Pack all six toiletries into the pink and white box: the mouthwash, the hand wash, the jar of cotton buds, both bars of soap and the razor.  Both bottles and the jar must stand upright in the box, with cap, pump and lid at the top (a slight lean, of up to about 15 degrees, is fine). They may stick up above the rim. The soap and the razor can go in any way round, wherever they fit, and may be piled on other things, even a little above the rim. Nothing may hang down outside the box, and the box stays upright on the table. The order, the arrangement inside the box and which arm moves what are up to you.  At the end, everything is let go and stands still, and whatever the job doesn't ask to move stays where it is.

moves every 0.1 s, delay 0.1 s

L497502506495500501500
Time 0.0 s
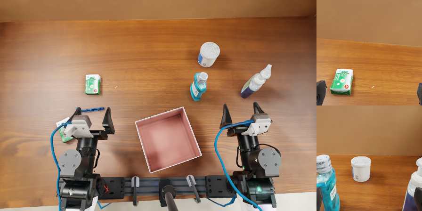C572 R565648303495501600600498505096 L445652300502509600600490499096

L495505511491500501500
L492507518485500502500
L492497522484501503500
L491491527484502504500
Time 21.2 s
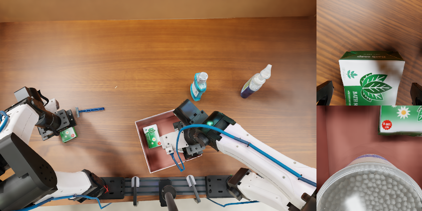C572 R519677276473596494467497594080 L406691290499600502588500547081

R499514502498501497490 L506508491497500499491
R501509501498501497490 L506507490497500499491
R502506500498501498490 L506507490497500499495
R502505500498501498490 L506508490497500499500
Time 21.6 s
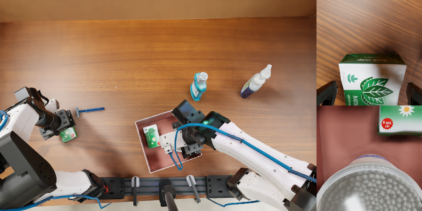C572 R518680277473596494467497594080 L406692290499600502588500547073

R502505500498501498490 L505506492
R502505499498501498490 L503503496
R501504500 L501501498500500500490
R501502500 L500500500500500500490
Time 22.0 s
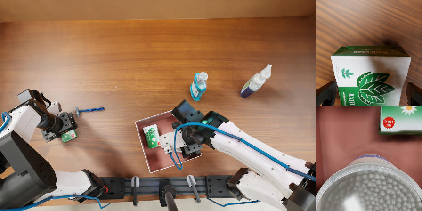C572 R518681276474596493467499594080 L407694288500600500588500547070

L500500500500500500495
hold
hold
hold
R500500500500501499506 L500500500500500500473
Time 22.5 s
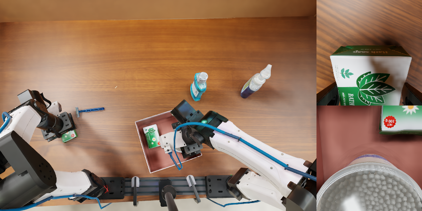C572 R518682276475596492467499594080 L407694288500600500588500547063

L500499500500500500473
L500500500500500500487
L500500500500500500487
L500500500500500500487
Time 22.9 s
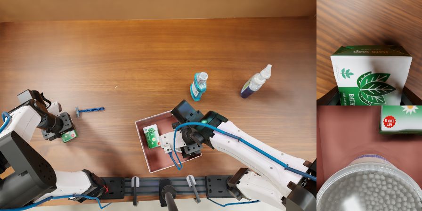C572 R518682276475596492468499595080 L407694288500600500588500547050

R501500501500500500514 L499486502
R501500501501500500511 L498472503
R498487502501499500506 L512457503
R496474504 L521445510506501505490
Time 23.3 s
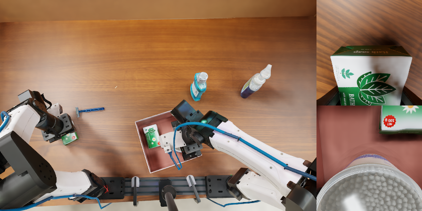C572 R519682276475597492468500595091 L410691285504600494588499547050

R494455507502501502500 L533440510508501506490
R492443511504502504500 L539441509507499505490
R497451514506506506500 L535449508506497505490
R500463519507510508500 L529455509506496505490
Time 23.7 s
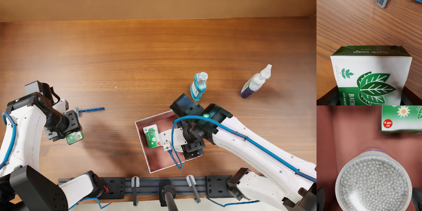C572 R519671277477597490469503595091 L423675284502600494591500541050

R506474519505513507500 L526459509506495504490
R504480515504510506500 L517468508506495504490
R504480514504511507473 L521471508506496504490
R505479515504512508473 L527472507505497503490
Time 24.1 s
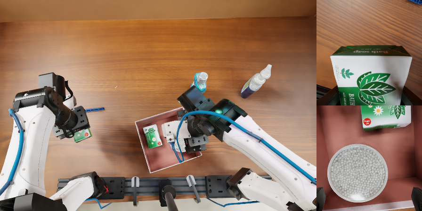C572 R520665281473596496480498598084 L432666285500600495591502541050

R506477517504514508488 L534470507505497503490
R502480513504510507500 L524474508506496502490
R502479513504510508500 L526480507506495502490
R503478515504511509500 L532484505506496502490
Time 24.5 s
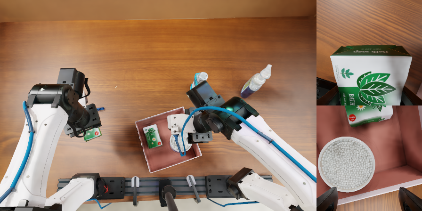C572 R523663285470595502493496600065 L442661285498600494592504539050

R504476518505513509500 L540485504505497502490
R501479514505510508500 L528485504505496502490
R500479514506511508500 L528488505504495502490
R502478516506512509500 L533492504503496502490
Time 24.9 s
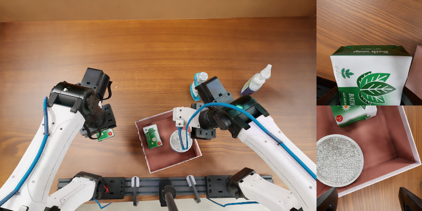C572 R526660289467594507505494600065 L454659285496600496593505537050

R504477518506514509500 L541494504502497502490
R502480514505510508500 L530494504502496502490
R502479513505510508500 L530494505503495501490
R503478515505512509500 L534495504503496501490
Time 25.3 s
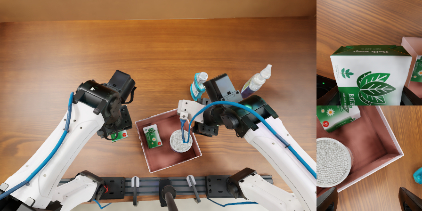C572 R528658292464592514518493598065 L465660284494600495593508535050

R504476517506514510500 L542497503503498502490
R502478514506510508500 L532496504503497501490
R502479513506510508500 L532497505503497501490
R503478514506512508500 L537498506504498501490
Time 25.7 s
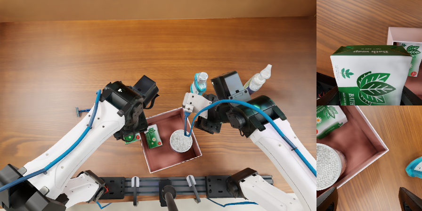C572 R530655296462590520531492595065 L476661283490599493594511533050

R506477516506514509500 L545501504503500501490
R504480512505511508500 L533499504503498500490
R505480515506513509500 L530503505503498500490
R507479519507517510500 L532506505503498500490
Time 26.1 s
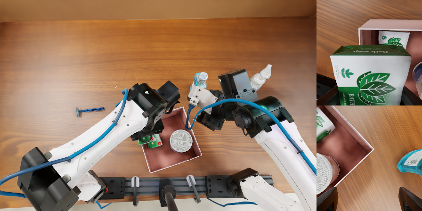C572 R533653300461588528543491590065 L487664282488599493594514531050

R510479521507521511500 L527504505
R512482520505523511500 L515499504503498500490
R513486519504523510500 L508493506504498498490
R515489519503524509500 L507492506504499498490
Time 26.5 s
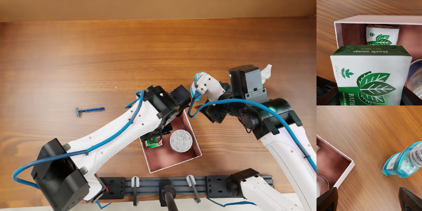C572 R535647307460581542561490578065 L492667282486599493594516531050

R515492519503525509500 L507492506503499498490
R515494517503524509500 L507492506503499498490
R513496511502519507500 L505495505503500499490
R512497509502517506500 L502498502
